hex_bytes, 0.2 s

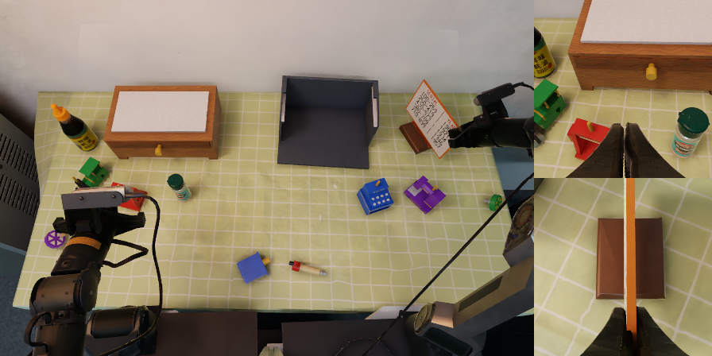R 436 729 437, -23 84 50, 93 3 38, 4. L -295 614 233, -10 55 83, 99 6 8, 0. Camera 861, -1 91 40, 100 1 0

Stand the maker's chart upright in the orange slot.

8008048337E57F77ECFFF800800800800800800FFF
